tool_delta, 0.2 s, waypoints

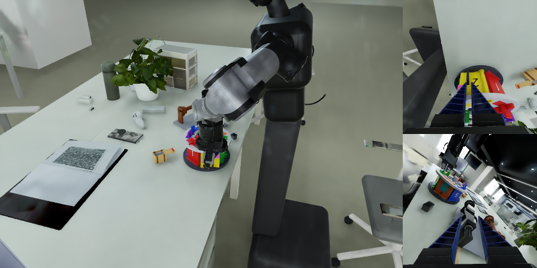R 136 718 1383, -71 0 -70, -53 -65 54, 41. L 42 751 991, 4 97 25, -98 -1 18, 13. Camera 834, 0 54 84, 100 0 0

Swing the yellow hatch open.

R500500500500500501501 L501498509501500501501
